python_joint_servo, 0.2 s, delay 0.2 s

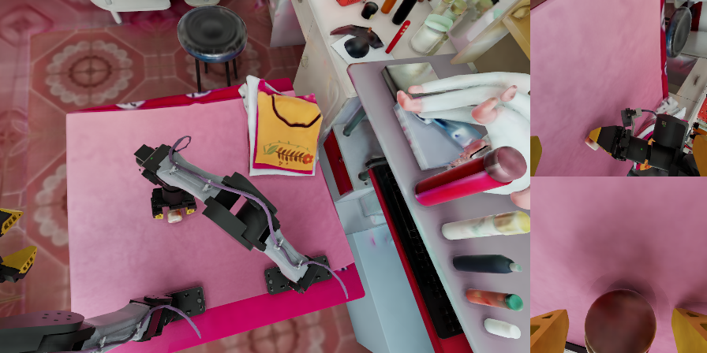R joints 42 133 103 -68 -25 36, 257 140 22, -36 23 -90, 3 -96 -26, 63. L joints 66 100 88 -84 49 3, 235 408 204, 66 -37 -65, 61 -25 75, 93. Camera 87 -19 776, 29 -17 -94, -22 -97 11
right.servo_j([0.740, 2.313, 1.799, -1.184, -0.432, 0.636])
right.gripper.move(0.063)
left.servo_j([1.146, 1.738, 1.534, -1.474, 0.851, 0.055])
left.gripper.move(0.093)

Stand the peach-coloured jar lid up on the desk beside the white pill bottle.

right.servo_j([0.741, 2.313, 1.791, -1.170, -0.435, 0.634])
right.gripper.move(0.023)
